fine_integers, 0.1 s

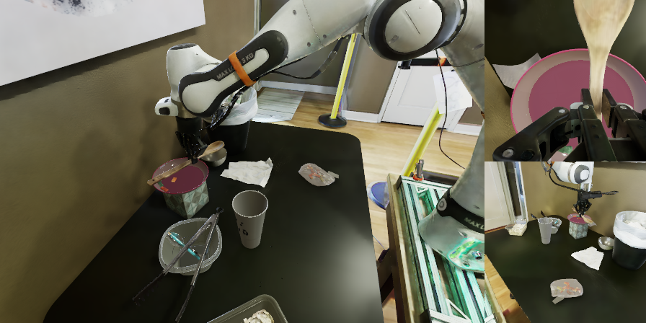R 760 42 192, 8 1 -100, -93 36 -8, 16. Camera 359 558 645, 32 -74 -60, -93 -38 -2
76047,4247,19174,-17341,25312,-643,1573

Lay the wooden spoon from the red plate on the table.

71178,3367,20035,-15206,26958,-557,47
